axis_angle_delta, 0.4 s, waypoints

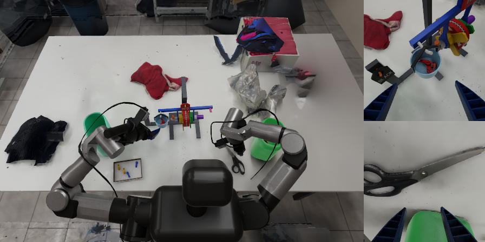R 339 -267 58, -4 -31 -95, 100 2 -5, 51. L 401 197 234, 61 -48 -63, -62 -79 0, 89. Camera -125 43 1157, 51 0 -86, -1 -100 -1

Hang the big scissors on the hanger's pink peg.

right position: -0.1 1.0 -0.3; rotation: 0.23 0.28 0.93 26.5; gripper: 5.0
left position: 0.0 0.0 0.0; rotation: -0.06 -0.99 -0.13 0.1; gripper: 9.0
